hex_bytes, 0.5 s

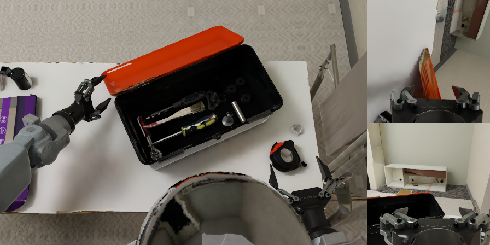R 239 961 274, -15 28 95, 99 -3 16, 101. L -220 1189 553, 50 44 75, -8 -84 54, 77. Camera 1269, 0 94 35, 100 0 0

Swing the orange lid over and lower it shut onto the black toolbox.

80080080080080080000080C81AA607FD80380839E
